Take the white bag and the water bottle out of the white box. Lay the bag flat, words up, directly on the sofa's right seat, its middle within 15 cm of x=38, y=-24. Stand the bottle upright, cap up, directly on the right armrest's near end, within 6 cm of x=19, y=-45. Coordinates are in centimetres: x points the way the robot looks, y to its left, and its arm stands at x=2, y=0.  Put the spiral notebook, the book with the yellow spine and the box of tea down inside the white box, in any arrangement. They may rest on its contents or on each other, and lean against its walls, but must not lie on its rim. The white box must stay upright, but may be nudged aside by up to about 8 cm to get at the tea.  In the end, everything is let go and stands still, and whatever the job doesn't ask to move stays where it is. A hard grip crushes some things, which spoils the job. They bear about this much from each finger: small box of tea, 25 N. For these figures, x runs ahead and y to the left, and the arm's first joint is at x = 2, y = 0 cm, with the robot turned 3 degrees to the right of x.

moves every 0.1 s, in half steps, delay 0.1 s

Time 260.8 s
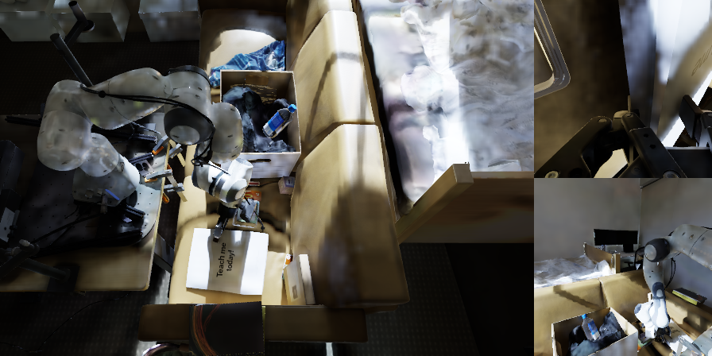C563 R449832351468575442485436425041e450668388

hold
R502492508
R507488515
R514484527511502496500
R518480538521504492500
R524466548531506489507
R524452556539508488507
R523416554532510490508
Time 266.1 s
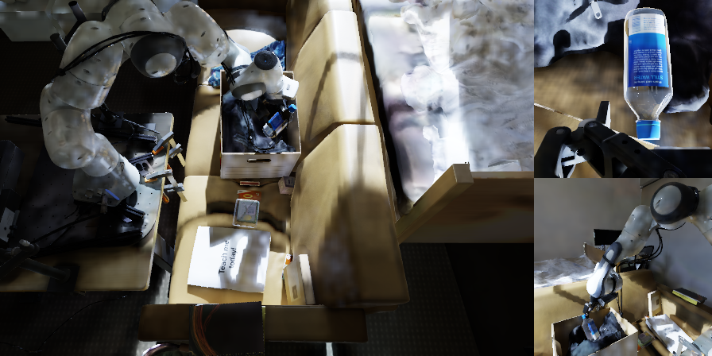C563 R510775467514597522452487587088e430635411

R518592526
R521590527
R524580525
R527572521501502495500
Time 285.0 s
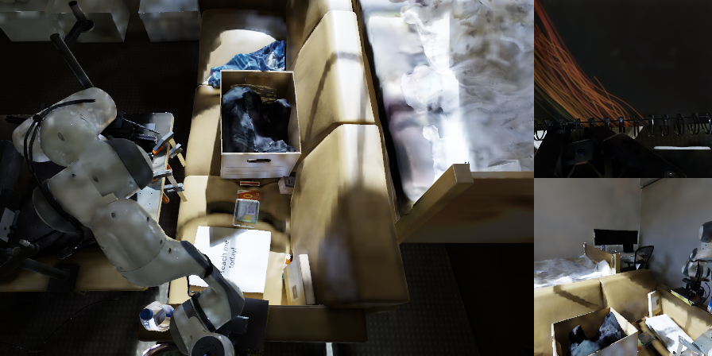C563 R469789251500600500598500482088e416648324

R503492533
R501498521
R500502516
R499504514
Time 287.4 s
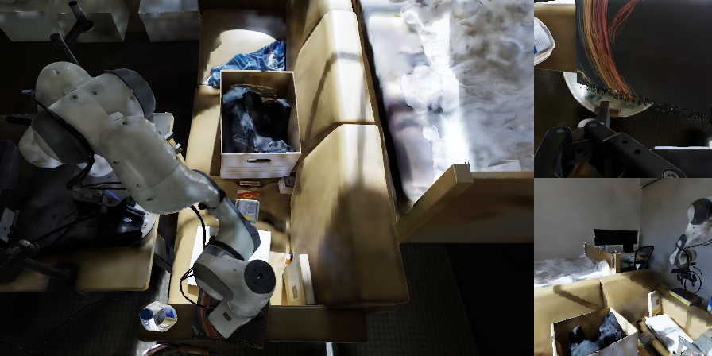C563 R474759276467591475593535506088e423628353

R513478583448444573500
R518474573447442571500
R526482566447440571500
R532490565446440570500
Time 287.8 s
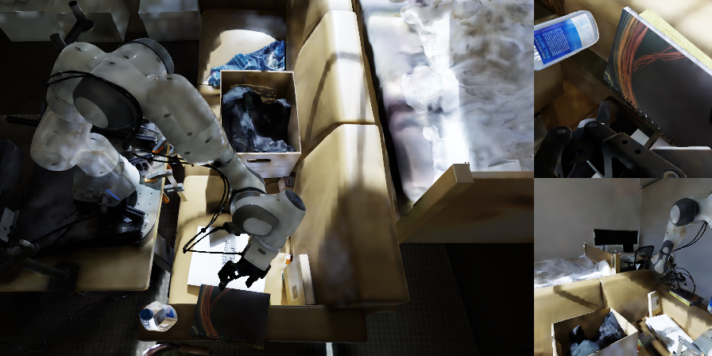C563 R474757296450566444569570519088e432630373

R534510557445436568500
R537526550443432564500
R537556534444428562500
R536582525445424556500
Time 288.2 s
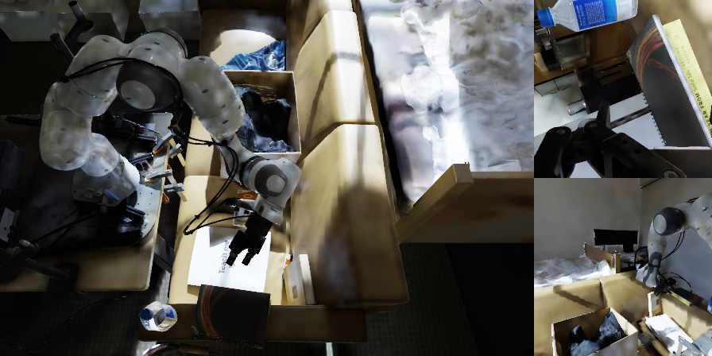C563 R475760309457531415534592517088e439642391

R532604511449420551500
R530618503452416548500
R522600475460416534500
R516578453471418522500
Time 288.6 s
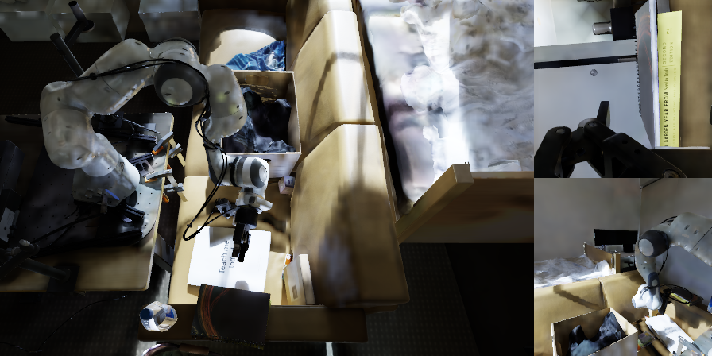C563 R475773313486506401508600505088e444659405

R514548442483432510500
R515530444494446506500
R522518463501468502500
R527514484503480501500
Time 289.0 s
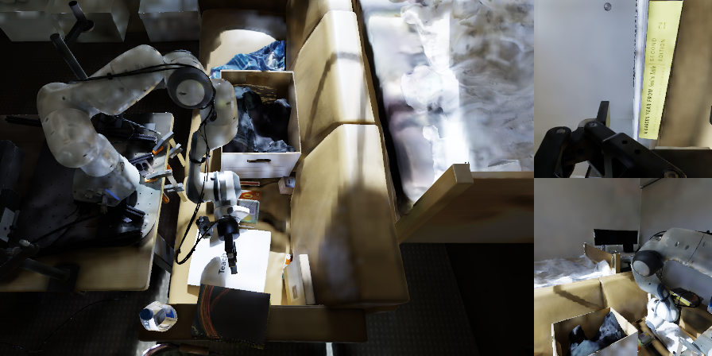C563 R472780305520494402501600494088e444673414

R531516498504488500500
R532518502504492500500
R529518501504492500500
R527518498504494500500
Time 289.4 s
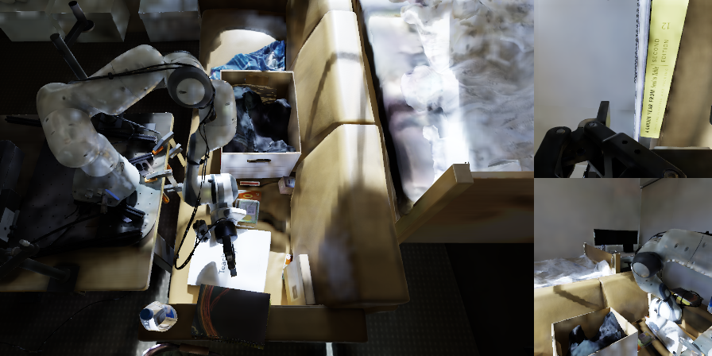C563 R473779304522494403501600494088e444673414

R524516497
R519512496
R510512494
R503510493
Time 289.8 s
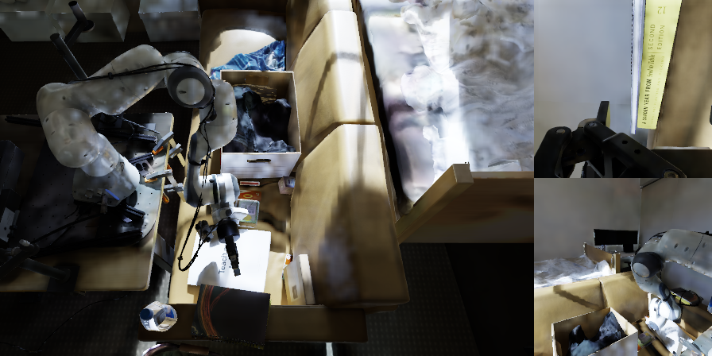C563 R476781305525496403501600496088e444674414

R499508494
R498504497
hold
hold
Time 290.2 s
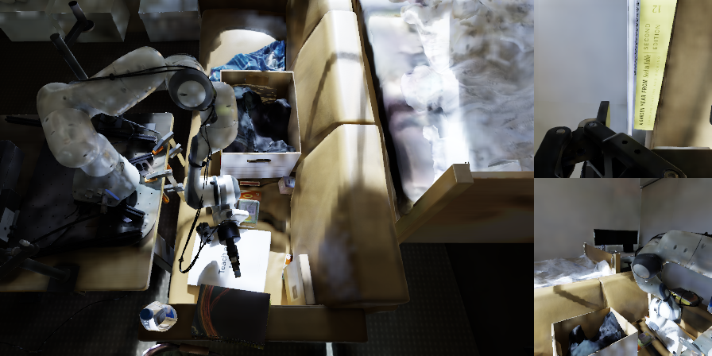C563 R476782304525496403501600496088e444675413

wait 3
R495496487
R491494470
R486492450501498502492
R482490434501498502492
R478488425502500499490
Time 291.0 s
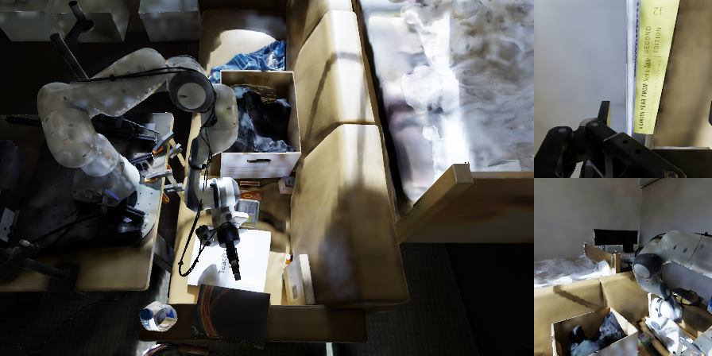C563 R476782300526496403501600496083e445675411

R476488426
R482488434502500499493
R484490442
R489492462
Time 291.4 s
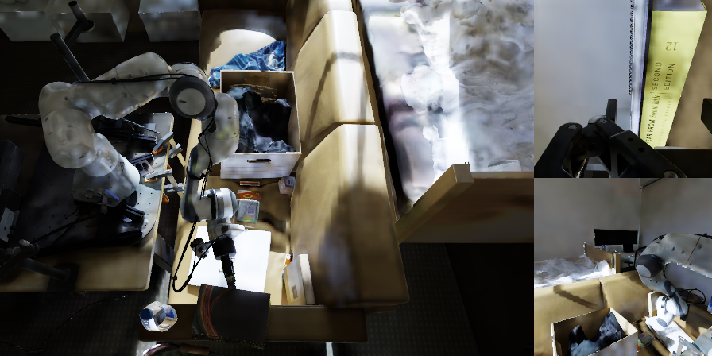C563 R473780289525497403501600497074e447676407

R492494479
R496494493500498500460
R499494498500498500460
R500494500498498501460
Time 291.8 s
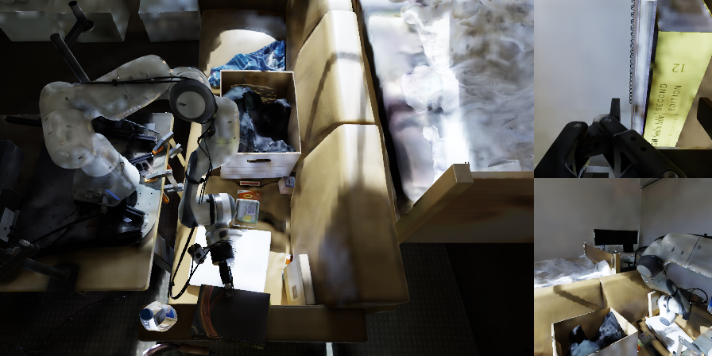C563 R472780286525498403501600498061e448676405

R499494498498498501460
R499494498498498501460
R499492498497498499460
R499492498497498499463
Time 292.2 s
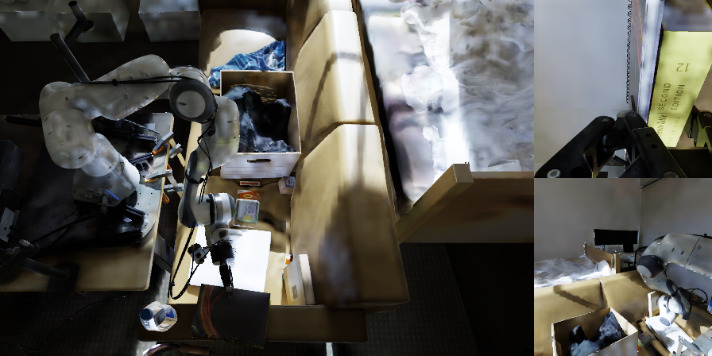C563 R472780286526498403501600498037e447677405

R499492498497500499463
R499492498497500499463
R501492497
R501492497
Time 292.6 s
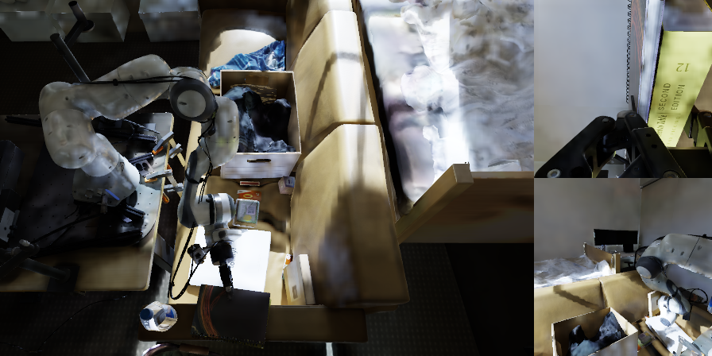C563 R471780286526497404501600498037e447677406

R501492497
R501492497
R501492497
R502492499
R502492499
R501494502
R501494502
R501494502
R501494502
R501494502
R501496502
R499496503
R499496503
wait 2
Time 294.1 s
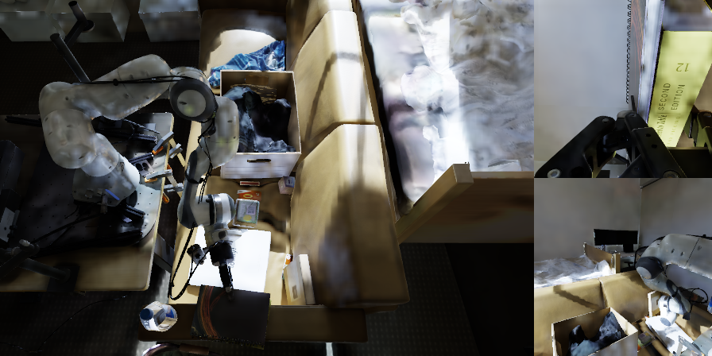C563 R472779286526496404501600497037e447677406

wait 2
R499480505
R502462511
R503434517
R504412523
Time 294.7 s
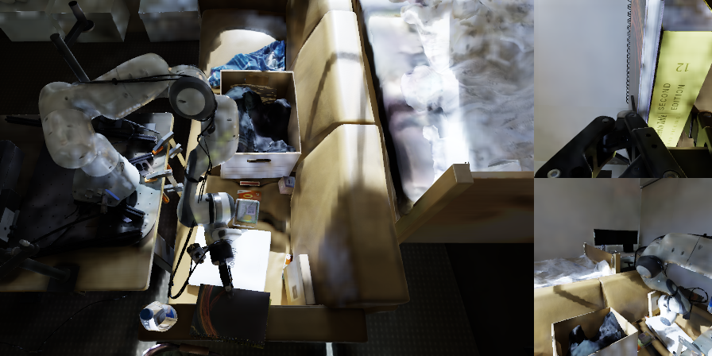C563 R472776286526496404502600496037e446673407

R508406540505500504490
R508406556507498508490
R512418593514496512490
R514430625517494518490
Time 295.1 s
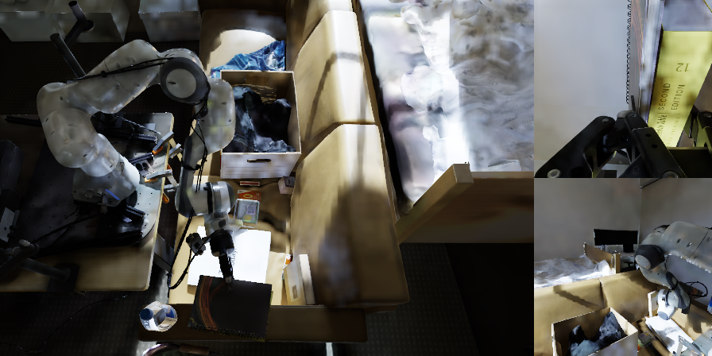C563 R473763293526496403501600496037e442660412

R516438651521492520490
R517442665524494521490
R514444671526496520490
R515446673526496520490
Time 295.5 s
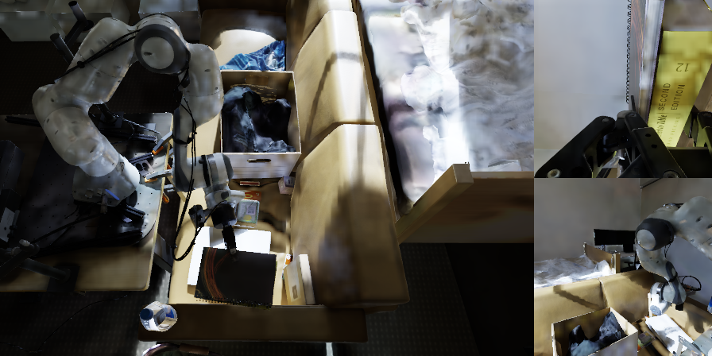C563 R476754316529506405492600504037e430641417

R517448672526494520490
R519448668524494521490
R522448669521494520490
R525448669519494516490
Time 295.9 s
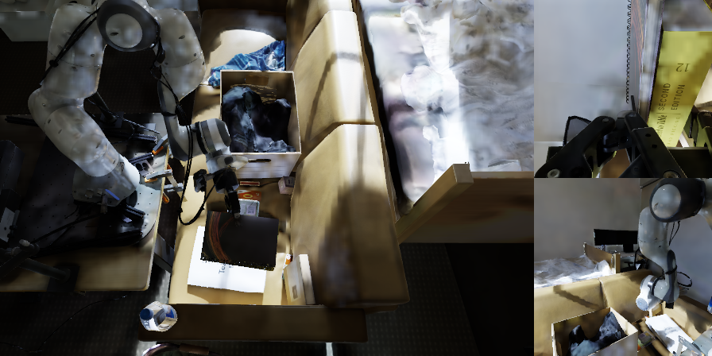C563 R478749342530521407482597516037e417625416

R530452671516492516490
R534456673515492514490
R538462676515492514490
R544468679514492512490
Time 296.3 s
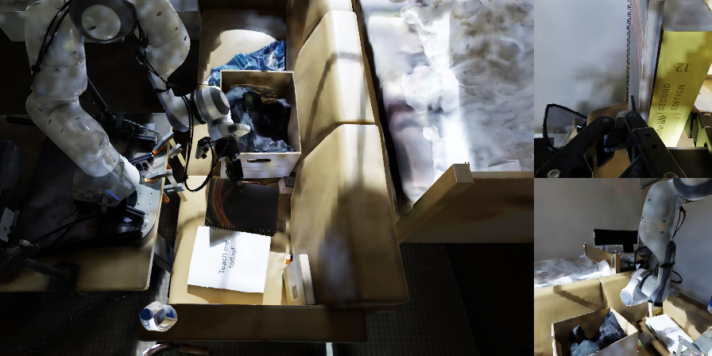C563 R478744367529532410473593524037e407617415

R550474680512490512490
R552478684511490510490
R553484685511492510490
R554488687511492510490
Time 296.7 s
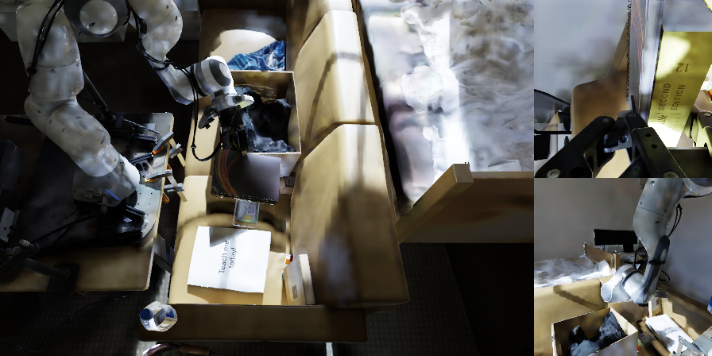C563 R480742390529540413466589530037e403616416

R556492688510492508490
R558498689508492509490
R556502690508492509490
R558506694508492509490
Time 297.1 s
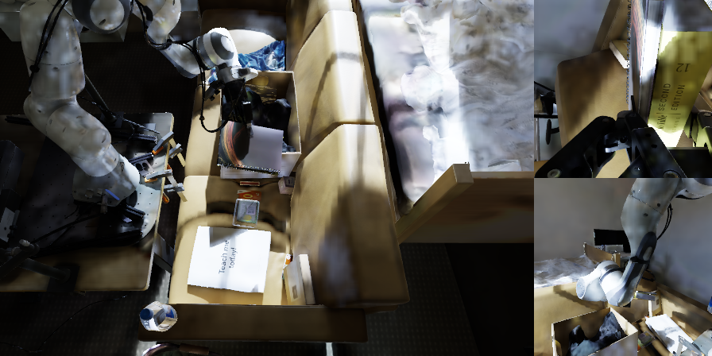C563 R483740418528549417459584536037e402619422

R559508696510494508490
R557508697510494508490
R557518692510494508490
R556530688507494508490
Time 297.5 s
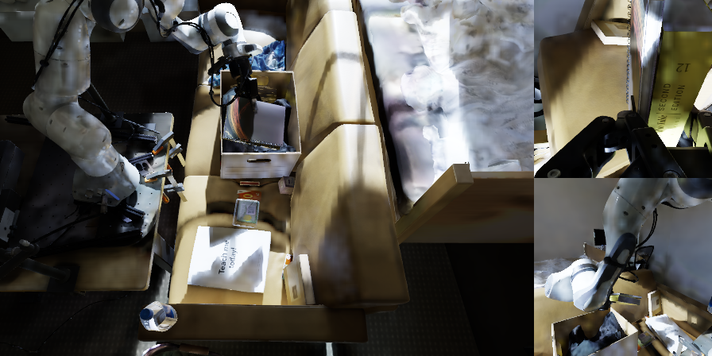C563 R486740441527555421454579540037e404625429

R556558655506494506490
R554582626505496504490
R550604584
R546616554
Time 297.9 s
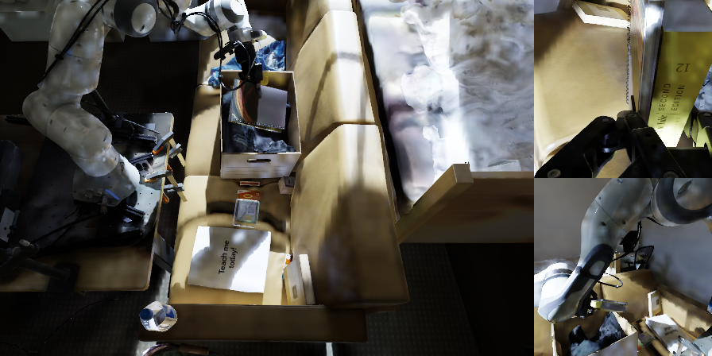C563 R489749462525560424449575542037e409638438

R542620535
R543622528
R541608526503498493490
R540592525505498492490
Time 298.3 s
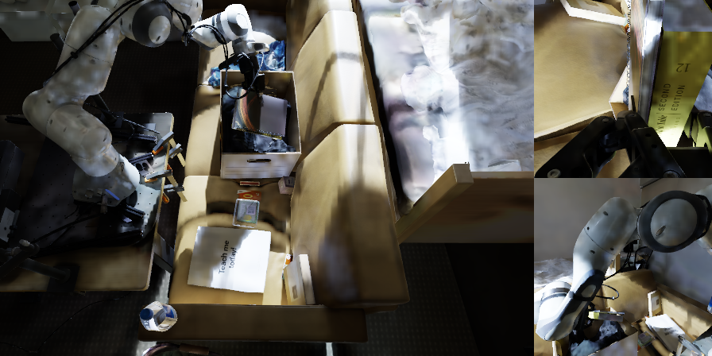C563 R490765463524558422447575540037e413650443

R539560526507498491490
R536540525508498493490
R535526523508498493490
R531520521508498493490
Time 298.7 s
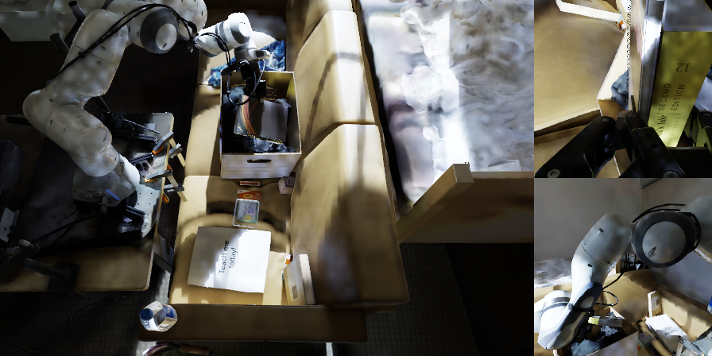C563 R491770464524558422447575539037e414656445

R530518519508498493490
R527518519508498493490
R524514516505498492490
R519508512501498495490
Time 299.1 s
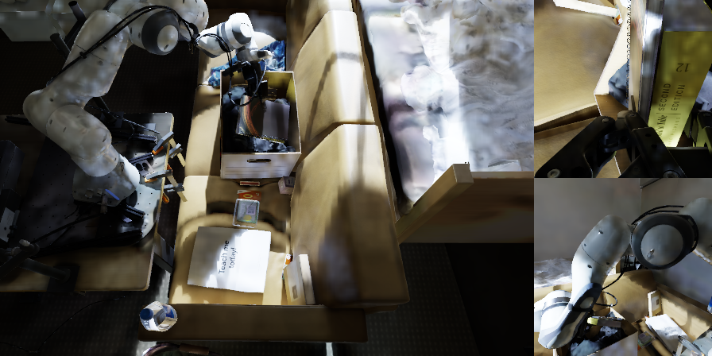C563 R493772465525560424448575542037e415657445

R511504507
R508500505
R503496501
R500494500
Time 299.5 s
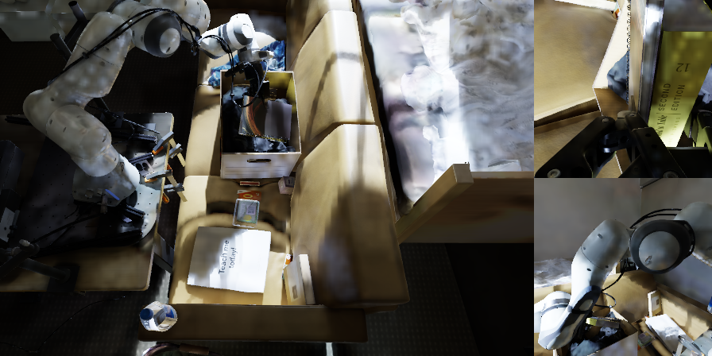C563 R495773466527559424449576542037e416659445

R497494499
R495496499
R495496499
R496496498
R495496496
R495496496
R498510497
R500526496
R501542497
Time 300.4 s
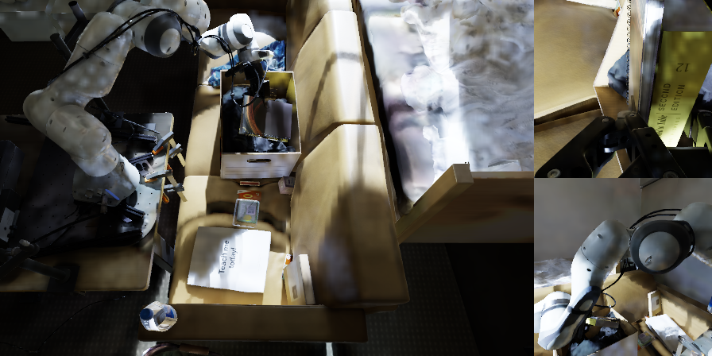C563 R495773467527559424449576541037e416660446

R503556498
R504560507
R505556513
R500554516504500500514
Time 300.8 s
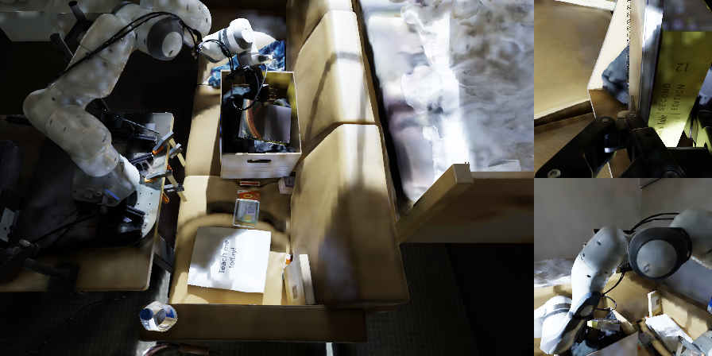C563 R495779466527558423449576540037e416663446

R499552517507502500500
R497550518510504501509
R494552517513506502500
R491558517518510503504
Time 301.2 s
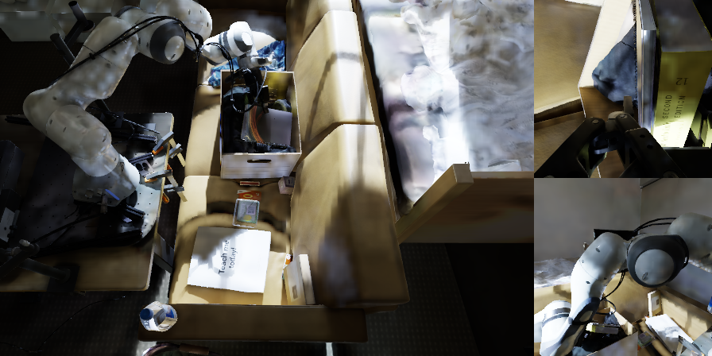C563 R494782467527559424450576541046e417667447

R488564514522512506507
R487570513530516508514
R486572508534518510507
R486568504536518509515
